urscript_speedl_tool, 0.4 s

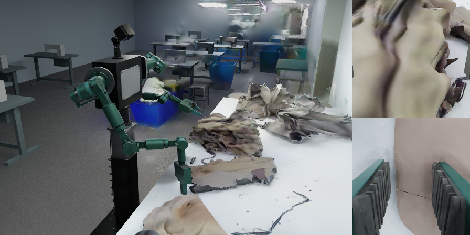R 43 988 1485, 7 98 -17, 34 -18 -92, 28. L 184 767 2207, 87 37 -33, -35 -3 -94, 80. Camera 1015, 0 34 94, 100 0 0

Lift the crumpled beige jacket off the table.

speedl(in_tool([0.000, 0.001, 0.000, 0.00, 0.00, -0.02]), a=5) # right
rq_move(255) # right
speedl(in_tool([0.000, 0.000, 0.000, 0.00, 0.00, 0.00]), a=5) # left
rq_move(0) # left
